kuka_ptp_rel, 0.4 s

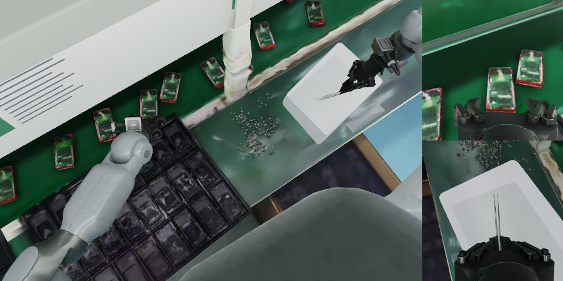R joints 40 8 -111 53 37 26 -67, 346 -634 100, 8 34 -94, 97 -26 -1, 7. L joints 12 -73 48 -69 -71 28 -29, 624 -67 41, 63 -33 -70, -46 -89 0, 82. Camera 114 -9 1080, 29 -17 -94, -51 -86 0

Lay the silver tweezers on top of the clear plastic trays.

R: PTP_REL {A1 0.51, A2 -0.53, A3 0.02, A4 0.61, A5 -0.44, A6 -0.47, A7 0.33}
R: GRIP(22.1)
L: PTP_REL {A1 -0.07, A2 -0.13, A3 0.08, A4 0.22, A5 -0.07, A6 -0.04, A7 0.00}
L: GRIP(81.7)
